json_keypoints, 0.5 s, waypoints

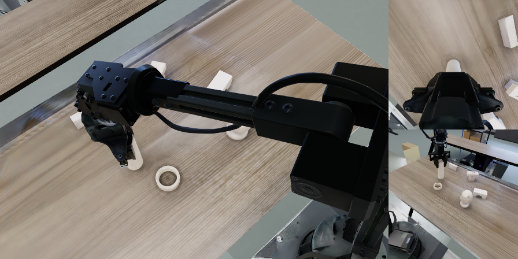R 327 133 95, -2 0 -100, 87 -49 -1, 30. Camera 95 192 554, 35 -30 -89, -66 -75 0
{"arm": {"points": [328.5, 133.6, 214.8, 304.9, 145.1, 95.1, 348.3, 121.0, 94.6]}}

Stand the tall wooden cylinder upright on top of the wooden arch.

{"arm": {"points": [328.8, 132.7, 229.6, 321.2, 138.7, 109.6, 338.6, 128.9, 109.6]}}
